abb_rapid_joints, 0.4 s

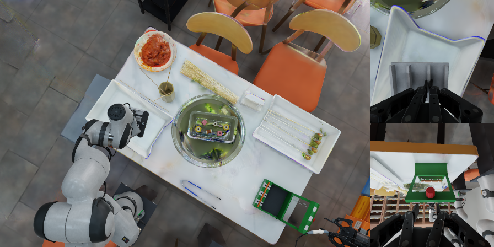R joints -39 40 -15 -85 41 65 27, 434 -534 208, -7 90 -42, -100 -7 0, 45. L joints -13 -6 42 -153 11 148 92, 365 473 111, -2 1 -100, -95 -30 2, 7. Camera 352 144 1475, 12 8 -99, 52 -85 0
T_ROB_R: MoveAbsJ [-38.6,40.0,-14.8,-85.4,41.3,64.8,26.8], vmax, fine, tool0;
T_ROB_R: g_MoveTo 44.8;
T_ROB_L: MoveAbsJ [-13.2,-6.2,41.7,-152.9,10.5,147.5,91.8], vmax, fine, tool0;
T_ROB_L: g_MoveTo 6.9;

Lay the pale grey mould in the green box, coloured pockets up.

T_ROB_R: g_MoveTo 44.5;
T_ROB_L: MoveAbsJ [-12.3,-10.0,41.2,-153.8,12.9,146.1,89.3], vmax, fine, tool0;
T_ROB_L: g_MoveTo 3.8;
